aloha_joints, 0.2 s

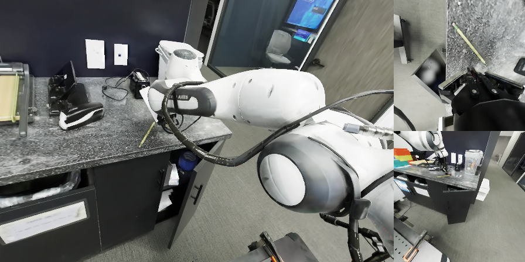R joints 12 61 -5 -57 -1 133 86, 844 117 60, 27 -4 -96, 93 25 26, 11. Camera 194 363 572, 69 -43 -59, -36 -90 23
[0.208, 1.060, -0.094, -0.986, -0.014, 2.321, 1.496, 0.12]

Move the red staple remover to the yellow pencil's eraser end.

[0.188, 0.968, -0.017, -1.119, -0.063, 2.322, 1.173, 0.00]
